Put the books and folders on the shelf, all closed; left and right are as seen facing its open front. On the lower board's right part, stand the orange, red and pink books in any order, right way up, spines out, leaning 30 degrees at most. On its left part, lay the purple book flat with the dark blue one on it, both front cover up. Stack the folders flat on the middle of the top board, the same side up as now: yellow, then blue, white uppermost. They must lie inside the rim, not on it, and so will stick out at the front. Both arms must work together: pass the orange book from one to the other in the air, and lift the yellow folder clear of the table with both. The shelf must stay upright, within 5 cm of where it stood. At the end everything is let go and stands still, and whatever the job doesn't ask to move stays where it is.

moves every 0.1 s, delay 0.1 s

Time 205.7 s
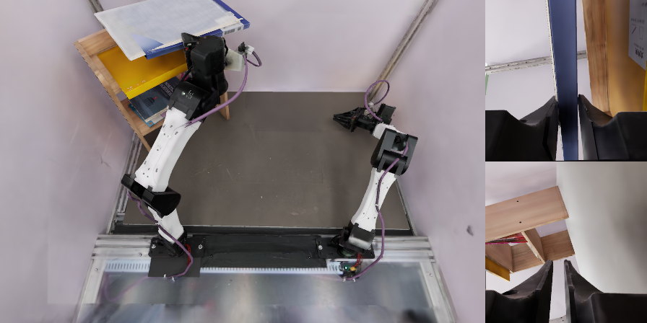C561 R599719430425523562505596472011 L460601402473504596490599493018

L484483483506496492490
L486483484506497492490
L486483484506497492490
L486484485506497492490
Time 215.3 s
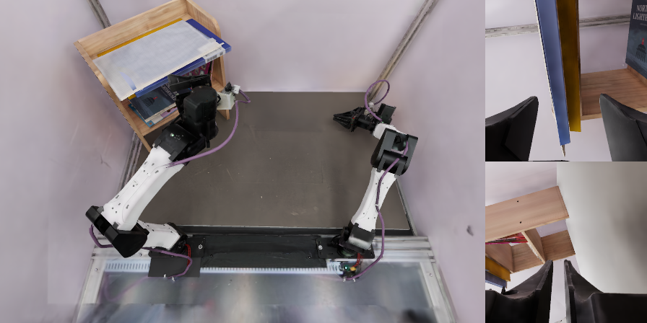C561 R599719430425523562505596472011 L451621379467512594504599489062

L504497493503501502500
L510496487506502505500
L512497489505501505460
L511500495503500505460
L512502506501498504460
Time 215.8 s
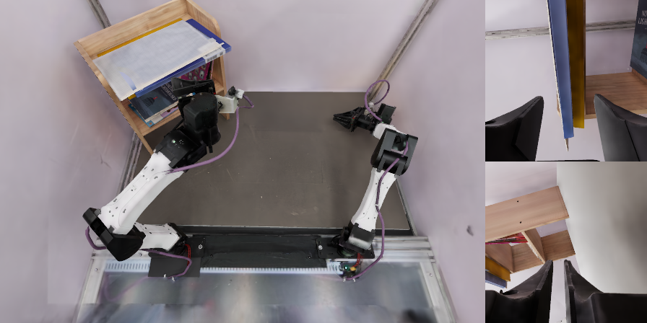C561 R599719430425523562505596472011 L454619376470506595502600494038

L517506512499498504482
L524509518498499504486
L526507520498500503500
L521503518
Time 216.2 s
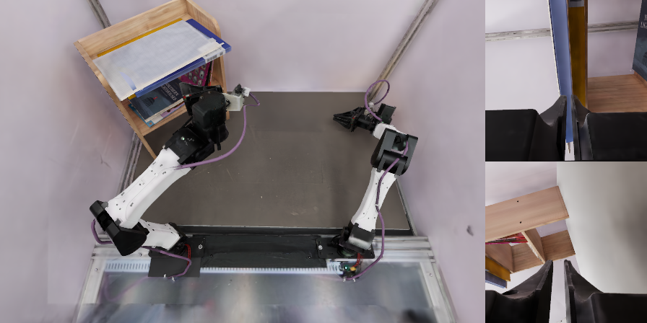C561 R599719430425523562505596472011 L459620379468505595500600495003

L516500514
L510500509500500501496
L506500505
L504501503
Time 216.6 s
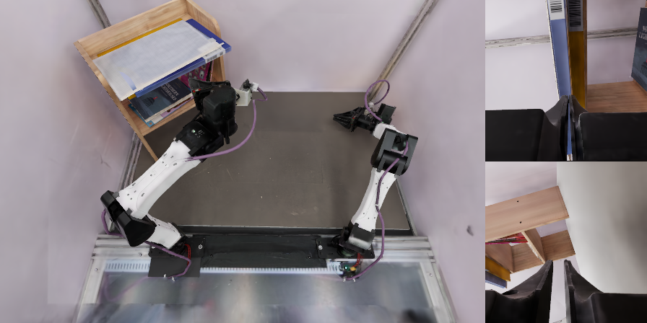C561 R599719430425523562505596472011 L463620383468505595500600495000

L503501502
L503502502
L499503508
L494503514
